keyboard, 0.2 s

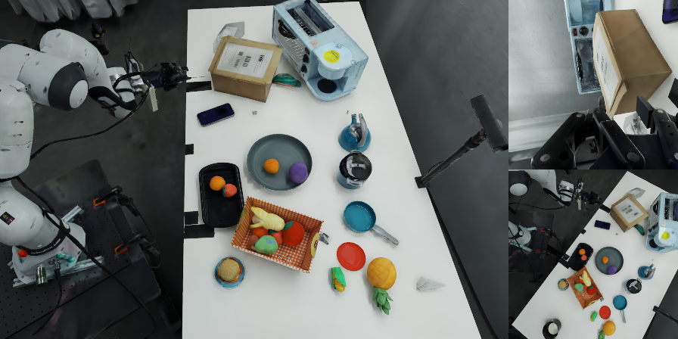R -268 971 940, 89 15 42, -17 99 1, 46. Camera 1122, 1 89 46, 100 -1 0

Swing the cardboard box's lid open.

> f4 w4 k1 q1 l2
